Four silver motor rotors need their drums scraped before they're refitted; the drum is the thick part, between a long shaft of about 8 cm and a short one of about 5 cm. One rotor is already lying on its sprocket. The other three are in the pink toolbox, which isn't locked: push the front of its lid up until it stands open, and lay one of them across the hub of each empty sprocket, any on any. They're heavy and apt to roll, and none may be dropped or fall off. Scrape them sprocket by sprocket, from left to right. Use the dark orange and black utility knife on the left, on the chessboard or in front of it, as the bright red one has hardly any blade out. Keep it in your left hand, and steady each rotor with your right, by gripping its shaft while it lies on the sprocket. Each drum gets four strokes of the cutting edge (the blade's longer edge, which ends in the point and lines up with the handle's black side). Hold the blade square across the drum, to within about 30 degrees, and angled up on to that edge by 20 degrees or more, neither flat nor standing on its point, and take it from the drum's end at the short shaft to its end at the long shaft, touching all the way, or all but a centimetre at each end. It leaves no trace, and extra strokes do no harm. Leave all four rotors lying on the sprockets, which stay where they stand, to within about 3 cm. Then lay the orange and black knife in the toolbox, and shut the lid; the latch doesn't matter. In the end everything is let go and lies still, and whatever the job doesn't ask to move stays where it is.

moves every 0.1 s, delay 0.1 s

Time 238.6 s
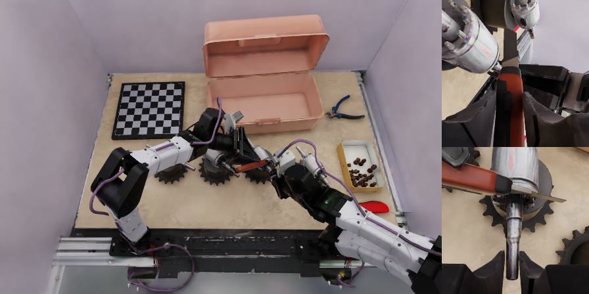C562 R538724339462564567586498552016 L526707348591541499541409495031

L494480496504499499490
L486469503506496498490
L478465508506492500490
L472466513506489501490
L473482521503488502490
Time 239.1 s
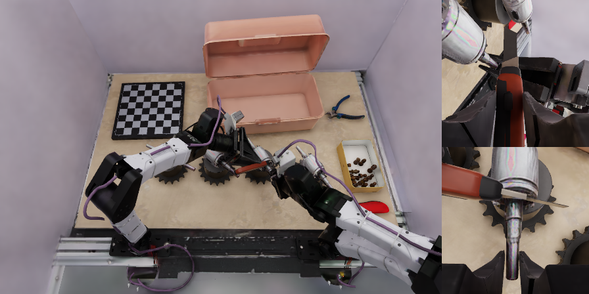C562 R538724339462564567586498552016 L524701347591540502540409493031

L475498527500489503490
L482513528498493502490
L488519525497496500490
L495521517497499499490
L500516510498502498490
